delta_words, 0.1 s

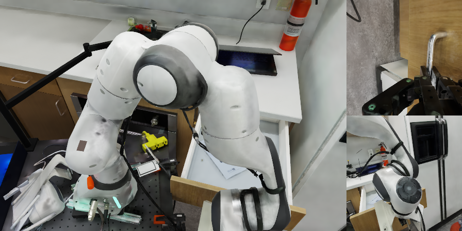R 204 866 364, 18 77 62, 20 -64 74, 9. Camera 875, 0 72 70, 100 0 0

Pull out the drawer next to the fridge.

R left 2 up 1 near 3 tipleft 1 close 9
